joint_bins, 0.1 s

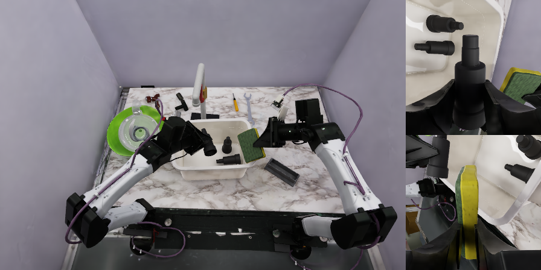R joints 14 76 77 -52 -46 13, 251 -105 280, 24 81 -53, 42 -58 -70, 13. L joints -33 63 54 -24 3 -71, 269 85 239, 68 -49 -55, 25 -55 80, 37. Camera -162 30 974, 53 8 -85, 10 -99 -3

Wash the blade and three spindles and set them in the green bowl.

117 132 134 118 124 117 0 133 131 128 130 133 131 0
